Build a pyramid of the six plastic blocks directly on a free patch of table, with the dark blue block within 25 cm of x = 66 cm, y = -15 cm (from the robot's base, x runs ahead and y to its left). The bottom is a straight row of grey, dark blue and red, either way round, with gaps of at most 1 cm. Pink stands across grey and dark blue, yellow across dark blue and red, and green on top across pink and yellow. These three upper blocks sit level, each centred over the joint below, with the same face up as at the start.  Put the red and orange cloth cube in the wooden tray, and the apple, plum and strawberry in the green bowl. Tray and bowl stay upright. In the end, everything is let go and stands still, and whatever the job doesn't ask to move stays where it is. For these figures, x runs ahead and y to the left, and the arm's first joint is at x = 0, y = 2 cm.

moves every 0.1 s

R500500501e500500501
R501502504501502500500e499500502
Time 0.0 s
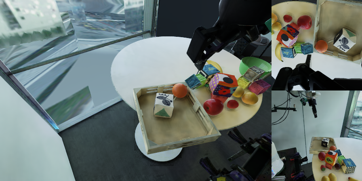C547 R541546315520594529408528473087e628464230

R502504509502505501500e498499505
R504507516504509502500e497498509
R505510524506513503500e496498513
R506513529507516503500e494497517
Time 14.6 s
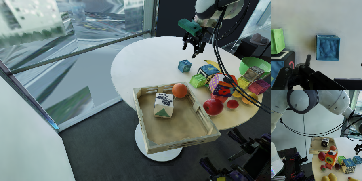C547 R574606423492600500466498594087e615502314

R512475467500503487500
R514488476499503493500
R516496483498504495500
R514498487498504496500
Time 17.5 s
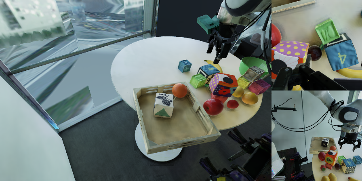C547 R590593386503600497508503600087e620473285

R527492415503522502500e522466423
R522495424503520503500e520474430
R517496437503516503500e517481441
R511497455503512503500e513487455
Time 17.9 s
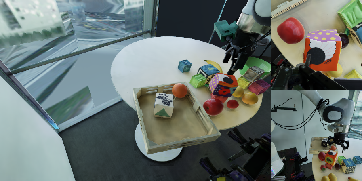C547 R597592366503600497526502596087e624466269

R505496472503507503500e509492469
R501496485503505503500
R499497493503503503500
R498497496503502503500
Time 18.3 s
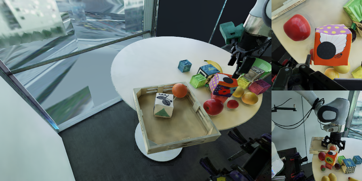C547 R598592361503600498530502595087e626465264

R497498497502502503500
R498497497502502503500
R498497497502501502500
R500497497
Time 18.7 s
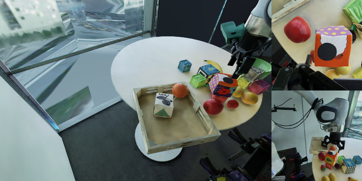C547 R598591361501600499531501595087e626464263

R500498498
hold
hold
hold
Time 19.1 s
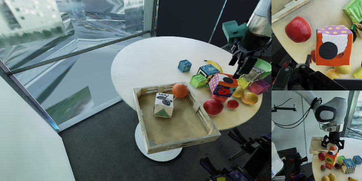C547 R598591360500600500531500595087e626464261

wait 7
R501514502499504500500
R502526502499508500500
R503525502500507500500
R502518501500505500500
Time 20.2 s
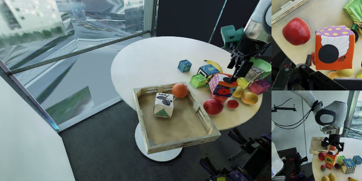C547 R598596361500600500535500594087e626465264

R501509501500504500500
hold
hold
hold
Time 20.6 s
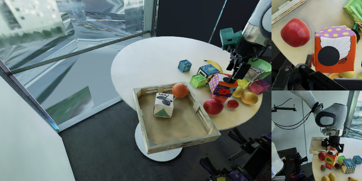C547 R598598361500600499537501593087e625465266

R501513500
R501529500
R501533499
R500531499
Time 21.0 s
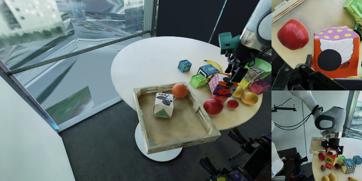C547 R598603361500600500538500593087e624466269

R500523500
R500513501
R500506501
R499502501
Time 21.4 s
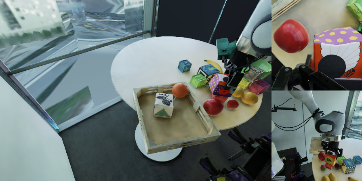C547 R598607361500600500538500592087e623467272

hold
R499501501500499499460
R500501501500499499460
R500501501500500499460
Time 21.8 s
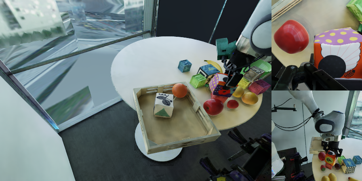C547 R598607361500600500538500593072e623467272

R501501501500500499460
R501501501500500499460
R501501501500499499460
R501494501500499499460
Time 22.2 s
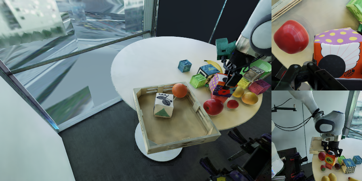C547 R598607361500600500538500593069e623467272

R501487500
R500474499
R500462497
R496455491499496500490
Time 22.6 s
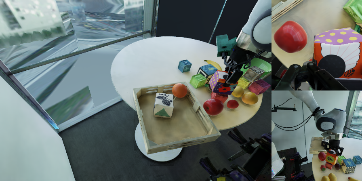C547 R598603362500600500537500593069e624467270

R492453486499492500490
R493464485499492500490
R496476487499494500490
R499487489499495500490
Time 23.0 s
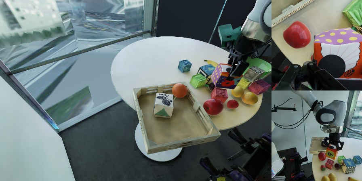C547 R595594361501600501534499594068e625465264

R501494490499496500490
R502496491498496500490
R501496491498497500490
R501496492
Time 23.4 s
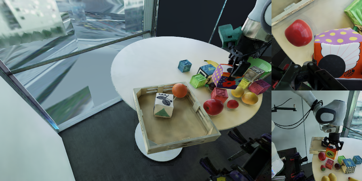C547 R596594360501600499532500595068e625465263

R500495494
R500496496
R500498497
hold
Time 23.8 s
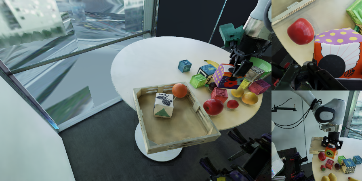C547 R596592359501600499531500595068e626464262

hold
hold
hold
R498501501
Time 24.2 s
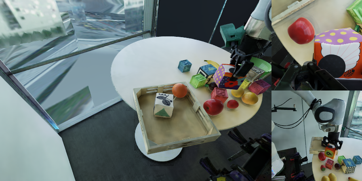C547 R596592358501600499531501595068e626464261

R498501501
R499501502
hold
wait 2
R483500494500497501490e498500498
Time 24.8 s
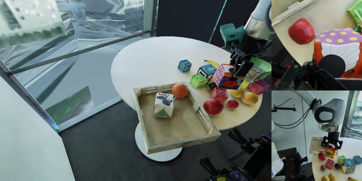C547 R596592358500600499531501595069e626464261

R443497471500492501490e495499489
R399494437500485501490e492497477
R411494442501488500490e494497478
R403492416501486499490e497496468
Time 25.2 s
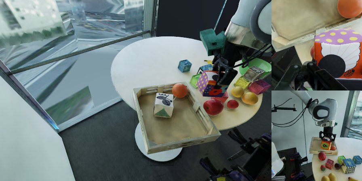C547 R570592345499600498517502599069e623464258

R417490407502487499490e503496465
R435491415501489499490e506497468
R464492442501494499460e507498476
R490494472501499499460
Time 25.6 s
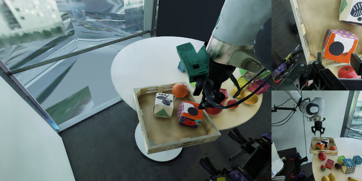C547 R549590321499600499503501600050e623463251

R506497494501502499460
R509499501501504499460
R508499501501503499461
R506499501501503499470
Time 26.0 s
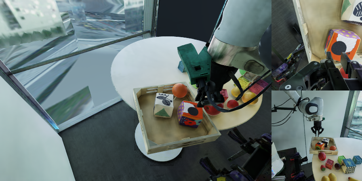C547 R549590321500600499503501600016e624463250

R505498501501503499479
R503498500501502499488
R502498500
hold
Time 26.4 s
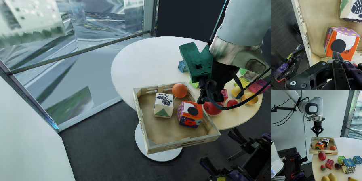C547 R550590321500600499506501600000e624463249

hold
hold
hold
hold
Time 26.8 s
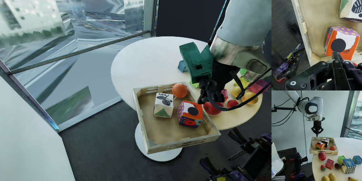C547 R550590321500600500506500600000e624463249

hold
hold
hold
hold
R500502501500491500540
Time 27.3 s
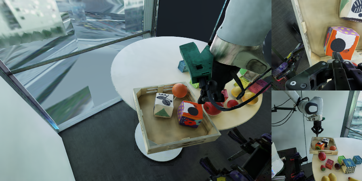C547 R551590321501600500505500600001e624463249

R500504502500483500540
R500505502499476500540
R499506503499472501540
R499507504499470501540
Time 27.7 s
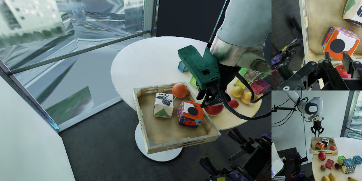C547 R551590321501600500485500599032e624463249

R499508505499470501540
R499509506500470501540
R498509506500469501540
R496509505500469502534
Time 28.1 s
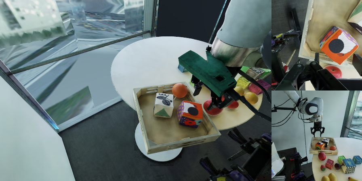C547 R552591322502600500457501590066e624463250

R496510505500469502525
R495510505500469502517
R496510505500469502508
R496510505499469502500
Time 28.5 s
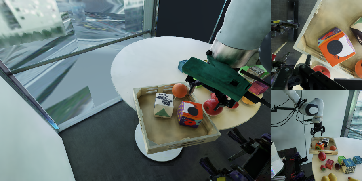C547 R552592323502600500433501574087e624463251

R496510505500469502500
R495510505500469502500
R495510505500469502500
R496510505500469501500
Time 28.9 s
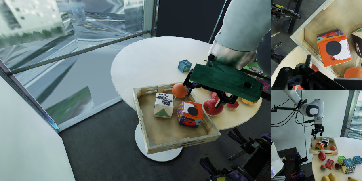C547 R553594323502600500415502552087e623463252

R496509505500469501500
R496509506500468501500
R496509506500468502500
R496510506500469502500
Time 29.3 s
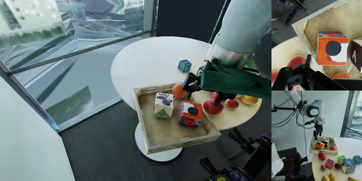C547 R553595324502600500403502525087e622463253

R496510506500469502500
R495510506500469502500
R495510505500469502500
R495510505500469502500
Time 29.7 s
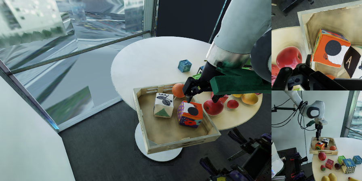C547 R553596325502600500400502496087e622464255

R496510505500469502500
R496509506500469502500
R496509506500469502500
R495509506500469502500
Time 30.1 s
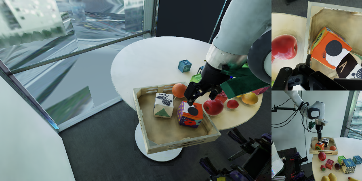C547 R554598326502600500406502467087e621464256

R495510506500469502500
R494510506500469502500
R494510506500470502500
R494509506500470502500
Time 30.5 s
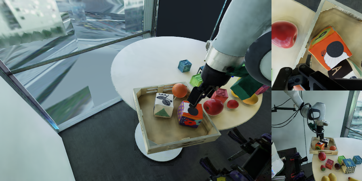C547 R554599326502600500419502441087e620464257

R494509506500470502500
R494509507500469502500
R494509507500469502500
R493509508500469502500
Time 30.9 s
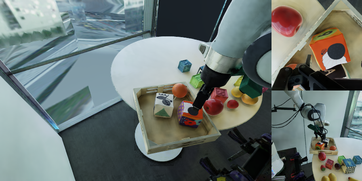C547 R555601327502600500439502420087e620464258

R493509508500470502500
R493508508500470502500
R492508508499470502500
R492507508500478502500
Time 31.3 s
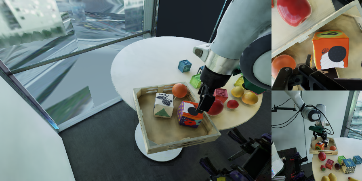C547 R556602327502600500464501407087e619465259

R491506507500486503500
R491505506500493503500
R491504505500496503500
R491503505500497503500
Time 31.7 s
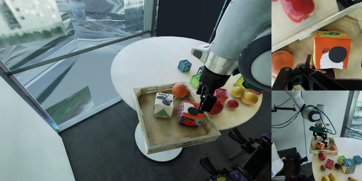C547 R555603328502600500471501404087e618465260

R491503505500497503500
R493503504
R495503503
R497502502
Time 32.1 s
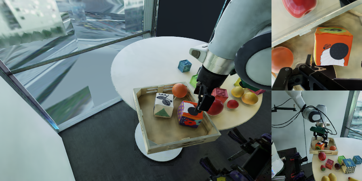C547 R554603329500600500473500404087e617465261

hold
hold
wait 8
R501512498500503500500
R502524496500506500500
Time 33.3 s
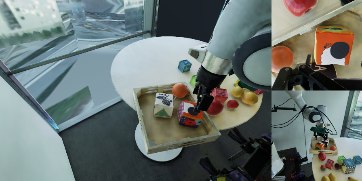C547 R553604329499600500472500404087e616466262

R502524496500506500500
R502520496500505499500
R500512498500504499500
R499506498500503499500
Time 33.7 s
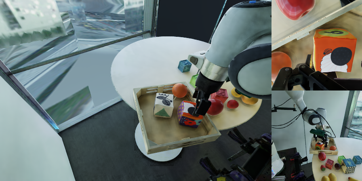C547 R554609329500600500470500405087e614466264

R498503499
R498502499
R499517499
R499532500
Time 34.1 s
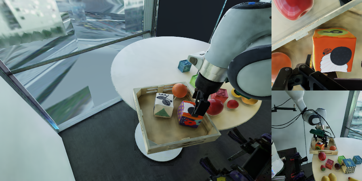C547 R553610328500600500468500405087e613467265

R500535500
R501532499
R500524499
R499513499
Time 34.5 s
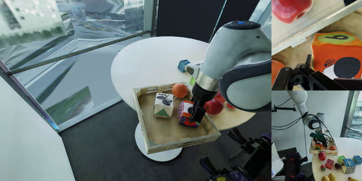C547 R554619328501600500468500405087e608469270

R498505500
R497500500
R497499500
R498499500500500501460
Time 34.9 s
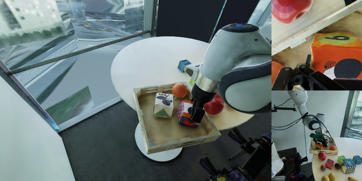C547 R554620328500600500468500405086e608470270

R498500500500500501460
R499500500500500500460
R500500500500500500460
R501500500500500500460
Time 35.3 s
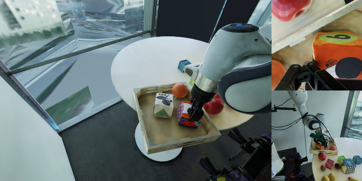C547 R553620328500600501468501405068e608470270

R501500500500500500460
R501493501500500500460
R501486501
R501478500500495500490
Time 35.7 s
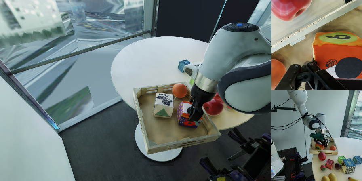C547 R553619329500600501468501405068e608470270

R502472498499490500490
R501470494499487499490
R501471492499485499490
R499472487499482499490
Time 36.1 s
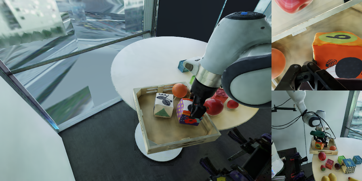C547 R551613327499600500477500403068e611468266

R497473483500479499490
R499480486500484499490
R503486490500489499490
R507492493500493499490
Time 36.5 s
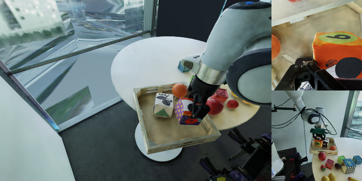C547 R548608325499600501489501401068e613466263

R509495495499495499490
R509496495499496498490
R508495496499496499490
R507495497500497499490
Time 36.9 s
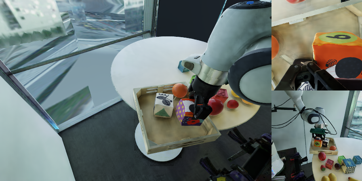C547 R549608324500600500492500400068e614466262

R505495499
R504497500
R502499501
hold
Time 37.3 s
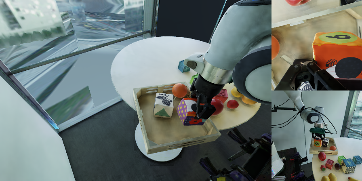C547 R551607323500600500493500400068e616466261

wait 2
R498501500
R498501500
R498501500
R498501500
hold
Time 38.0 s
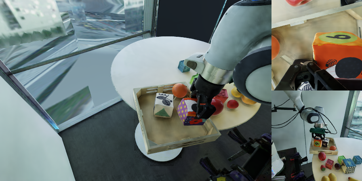C547 R551607323500600500494500400068e615466261

hold
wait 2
R499516501
R499531501
R499530502
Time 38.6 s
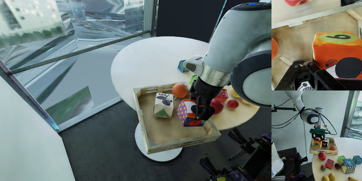C547 R551611323501600500494500400068e613467263

R498529502
R498523502
R497518503
R496516503
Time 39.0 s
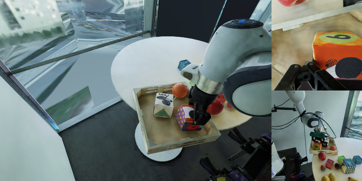C547 R552617323501600499494499400068e610468267

R496511503
R496507503
R496503503
R496501503
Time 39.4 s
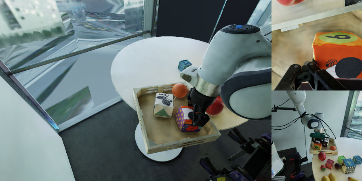C547 R551619323501600499494500400068e608469268

R497501503501500501519
R498501501501500501519
R498501501500500500519
R499501500500500500514
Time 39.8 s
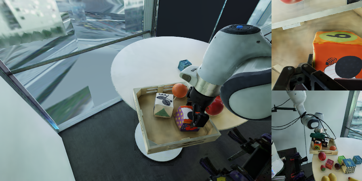C547 R551619324500600500494500400085e608469268

R500485500500500500505
R500469499
R504460500499499500500
R509454500499497500500
